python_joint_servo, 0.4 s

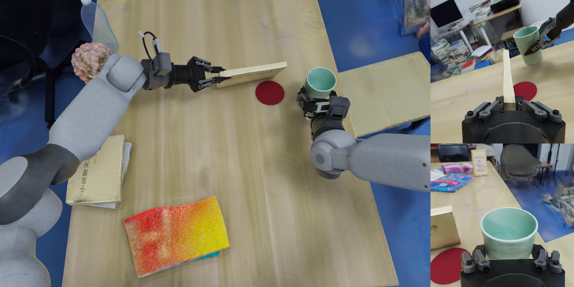R joints -146 -45 70 94 117 29 38, 663 -326 81, 87 -17 -46, -19 -98 1, 73. L joints -5 -72 44 -40 -34 -15 48, 703 -71 119, 24 -87 -42, -93 -9 -34, 17. Camera 152 -15 859, 42 -1 -91, -6 -100 -2
right.servo_j([-2.555, -0.783, 1.227, 1.649, 2.048, 0.501, 0.664])
right.gripper.move(0.073)
left.servo_j([-0.085, -1.255, 0.765, -0.693, -0.589, -0.259, 0.837])
left.gripper.move(0.017)

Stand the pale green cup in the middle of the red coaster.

right.servo_j([-2.547, -0.629, 1.209, 1.809, 1.930, 0.527, 0.746])
right.gripper.move(0.062)
left.servo_j([0.026, -1.072, 0.711, -1.093, -0.510, -0.132, 0.766])
left.gripper.move(0.000)
